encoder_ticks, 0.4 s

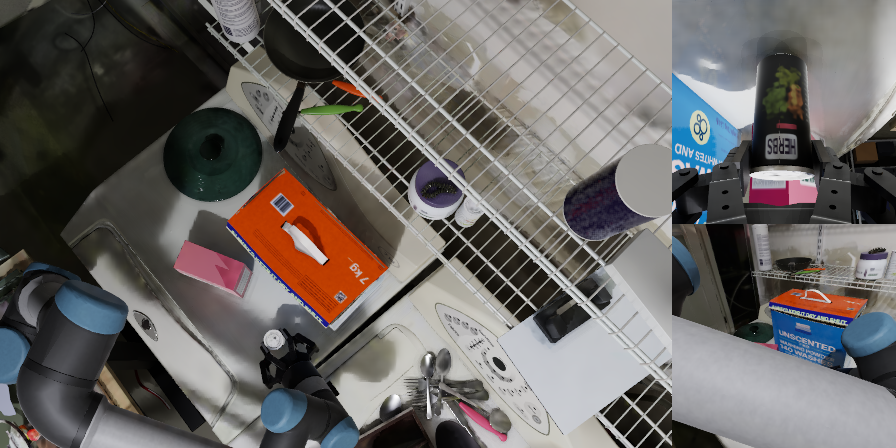R joints -241 -54 72 -59 -66 20, 454 -343 92, 3 80 -60, -100 4 0, 40. Camera 523 -465 1448, 15 17 -97, 77 -64 0
-699,1431,2864,1380,1298,2277,40

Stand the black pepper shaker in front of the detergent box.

-697,1437,2873,1369,1298,2277,0
